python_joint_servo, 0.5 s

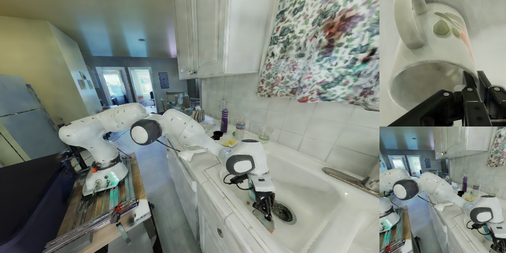R joints -40 75 -8 -49 -17 138 64, 562 -625 90, -5 -40 -91, 100 -6 -2, 9. Camera 154 -693 656, 47 79 -39, 84 -54 -6
arm.servo_j([-0.702, 1.316, -0.137, -0.864, -0.305, 2.413, 1.121])
arm.gripper.move(0.009)

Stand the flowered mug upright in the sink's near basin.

arm.servo_j([-0.690, 1.342, -0.152, -0.838, -0.313, 2.441, 1.150])
arm.gripper.move(0.000)
